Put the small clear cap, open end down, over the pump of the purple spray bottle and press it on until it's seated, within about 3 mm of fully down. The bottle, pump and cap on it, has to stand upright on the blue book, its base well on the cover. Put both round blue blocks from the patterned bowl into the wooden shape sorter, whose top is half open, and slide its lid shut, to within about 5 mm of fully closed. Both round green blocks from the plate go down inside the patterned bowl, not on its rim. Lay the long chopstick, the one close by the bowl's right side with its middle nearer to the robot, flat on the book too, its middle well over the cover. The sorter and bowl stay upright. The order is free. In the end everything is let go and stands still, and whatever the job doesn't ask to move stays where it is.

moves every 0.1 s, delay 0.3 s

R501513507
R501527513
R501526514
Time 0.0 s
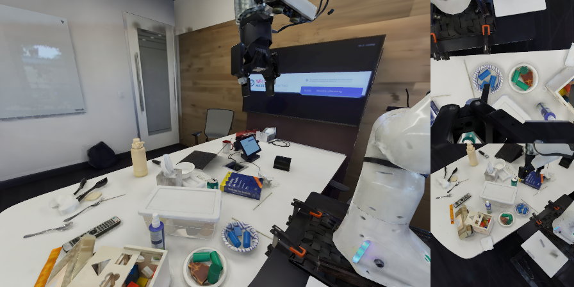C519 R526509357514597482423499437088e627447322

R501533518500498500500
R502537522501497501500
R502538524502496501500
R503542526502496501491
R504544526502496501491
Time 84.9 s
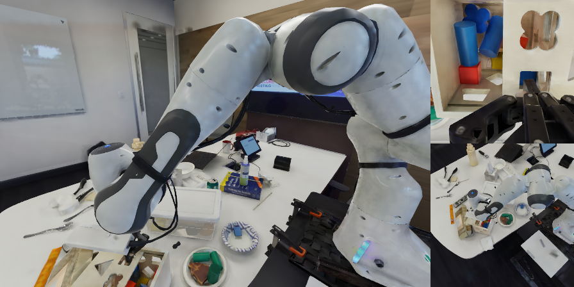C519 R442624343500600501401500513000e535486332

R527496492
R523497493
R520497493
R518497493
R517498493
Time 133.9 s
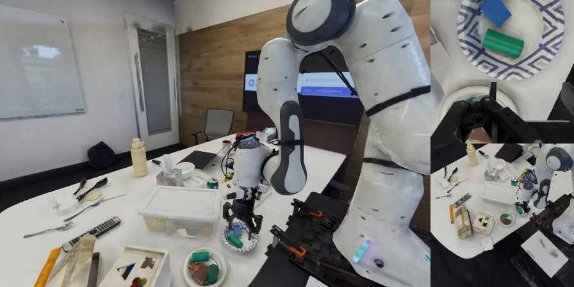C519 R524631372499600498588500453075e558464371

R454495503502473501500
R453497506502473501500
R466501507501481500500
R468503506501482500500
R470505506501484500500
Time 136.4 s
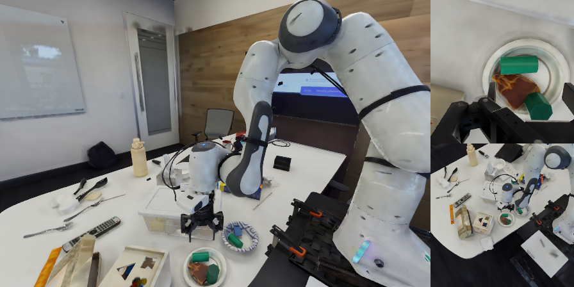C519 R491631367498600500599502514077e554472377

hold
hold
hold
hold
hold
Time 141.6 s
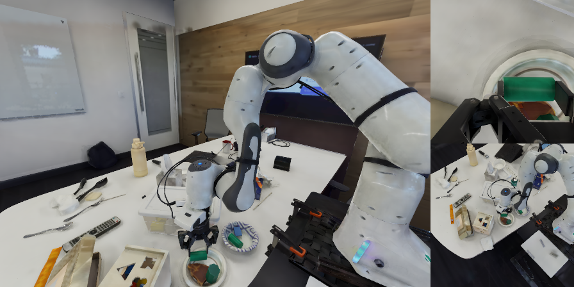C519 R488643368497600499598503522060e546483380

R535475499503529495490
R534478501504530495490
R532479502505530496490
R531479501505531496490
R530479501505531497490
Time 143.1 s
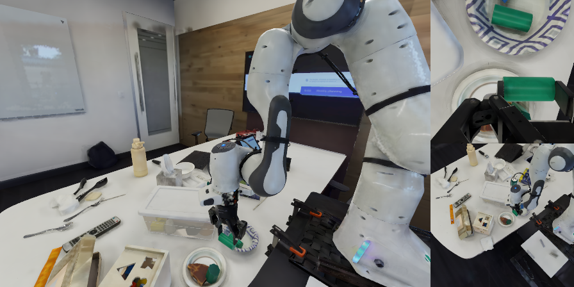C519 R516629369510599503575495434060e558463369

R521494517504532498490
R519496518503532498490
R518497518503531499490
R517499519503531499490
R517500520504531498490
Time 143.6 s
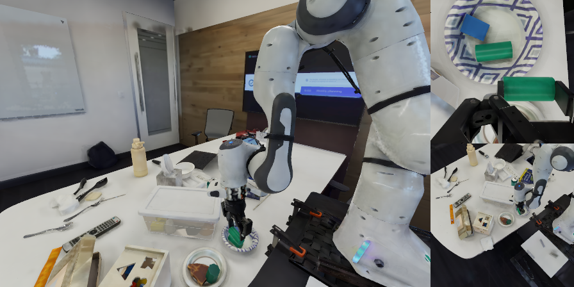C519 R524629375514599502548496412060e560462368

R516502520503531498490
R515503519503530498490
R512503514502524499490
R511505512502518499490
R509506510501513499490
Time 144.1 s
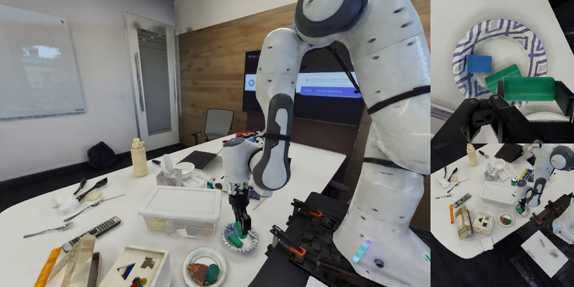C519 R529630382516599501516498401060e560462370

R508507509501510500490
R506507509501509500490
R505507509501509500490
R505506509501508500490
R504506510501508500490
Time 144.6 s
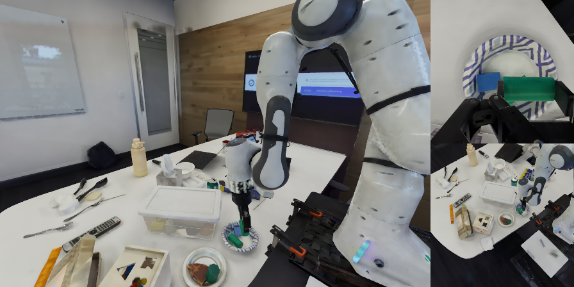C519 R533631386518598500504499400060e560463371

R503505509501508500490
R501504508501507500490
R499503506501506500490
R498502504501505500490
R498501504501505501490
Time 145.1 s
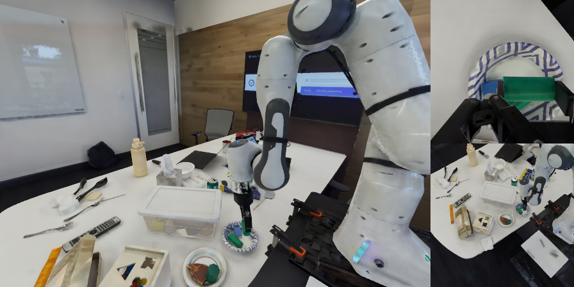C519 R535633388518598500500500400060e559464373

R499501504501505500490
R499501503500504500490
R499501502
hold
hold
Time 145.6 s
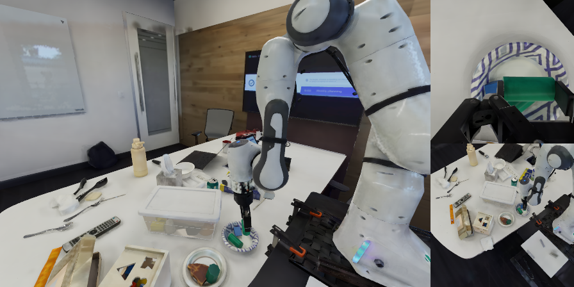C519 R535633389518598499497500400060e559465373

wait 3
R503511499
R505520499
R506527499
R505526500
R503524501
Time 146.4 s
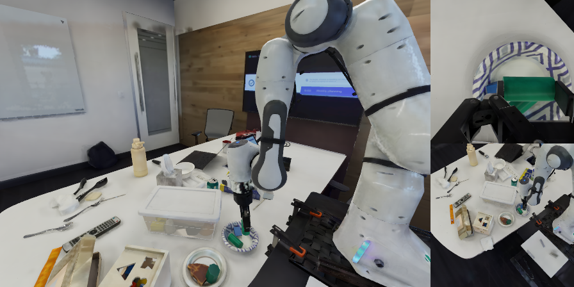C519 R535635389518598499495500400060e558466374

R502521502
R500517502
R500514502
R500512502
R500511502
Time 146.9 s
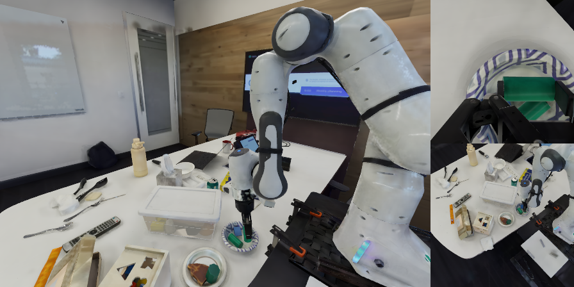C519 R537643388518598497495498400060e553473377

R501509502
R501509502
R501508502
R500506502
R500503502
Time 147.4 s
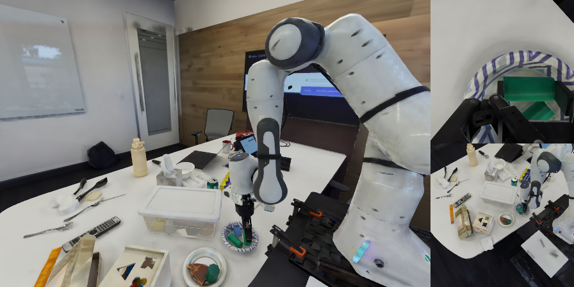C519 R538647388518598498495498400060e550476377

R499501502
R499500502
R499500502
hold
hold
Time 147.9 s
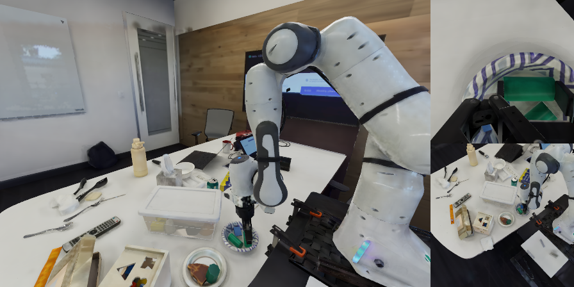C519 R538648388518598498495499400060e549478377

hold
hold
hold
hold
hold
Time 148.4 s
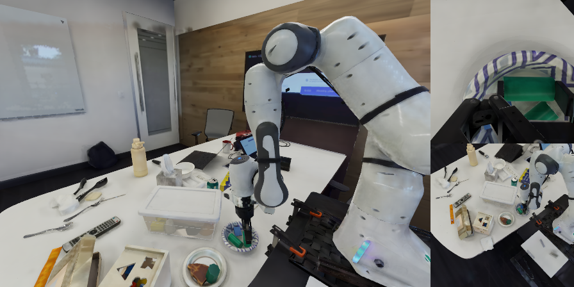C519 R538648389518598499496500400060e548478376

hold
R500499500500500500514
R500499500500500500509
R500499500500500500509
hold
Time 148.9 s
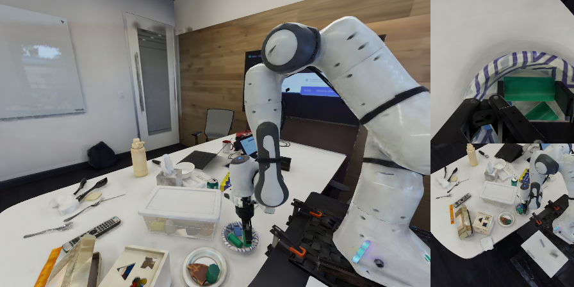C519 R538648389518598499496500400060e548478376

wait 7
R499491500
R497483500
R495468500
R494454499
R498446498
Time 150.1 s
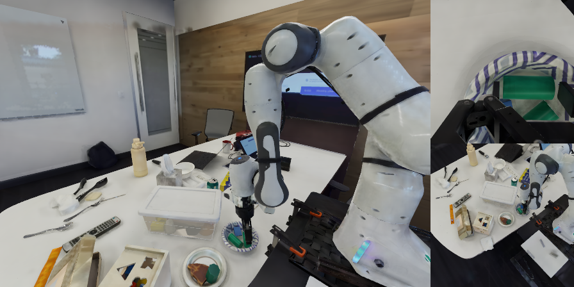C519 R537648389517598499496500400069e549476376

R501443497
R506447497
R508454496
R509468496
R508480496
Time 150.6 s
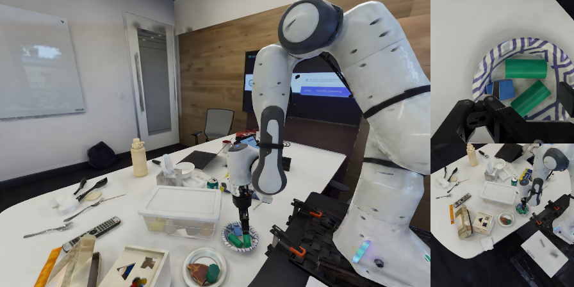C519 R533634390516599500495501400069e557466373

R507489495
R506494495498499498500
R505496496498499498500
R505496497
R504496498
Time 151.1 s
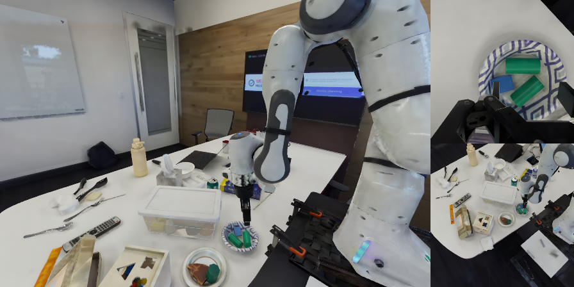C519 R534627390516599501495502400069e565459371

R502497498
R501498499
hold
hold
hold
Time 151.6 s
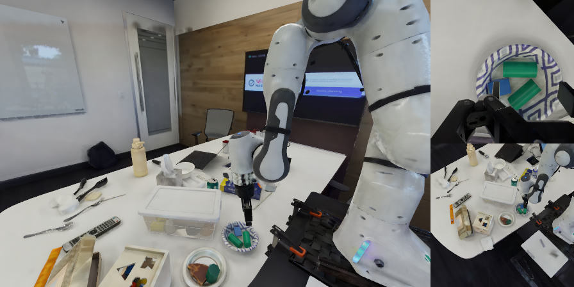C519 R536626389518598499495500400069e566459371

hold
hold
hold
hold
hold
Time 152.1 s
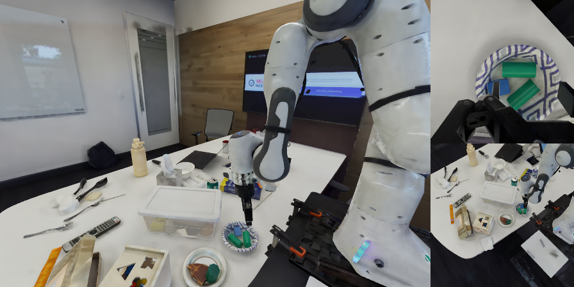C519 R536626389518598499496500400069e566458370

hold
hold
hold
hold
hold
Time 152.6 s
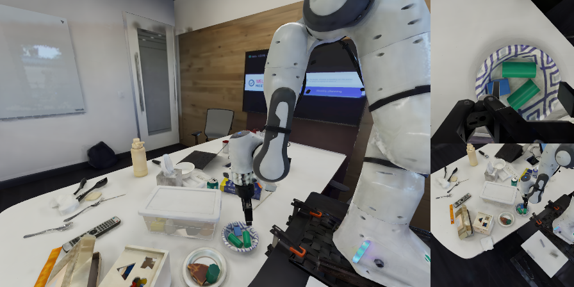C519 R536626389518598499496500400069e566458370

hold
hold
hold
hold
hold
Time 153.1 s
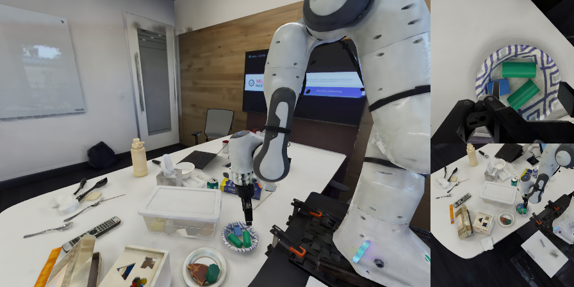C519 R536626389518598499496500400069e566458370

done
